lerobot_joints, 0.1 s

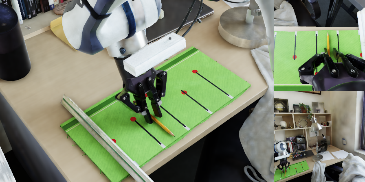R joints 34 36 -1 -110 -9 119 -10, 430 250 24, -28 -37 -89, -76 65 -2, 24. Camera -151 173 701, 69 13 -71, 18 -98 -1
{"j1.pos": 34.5, "j2.pos": 35.5, "j3.pos": -0.7, "j4.pos": -110.1, "j5.pos": -9.2, "j6.pos": 118.9, "j7.pos": -10.5, "grip.pos": 28}

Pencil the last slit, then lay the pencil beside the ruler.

{"j1.pos": 33.8, "j2.pos": 36.5, "j3.pos": -0.3, "j4.pos": -108.7, "j5.pos": -8.8, "j6.pos": 117.9, "j7.pos": -12.4, "grip.pos": 28}
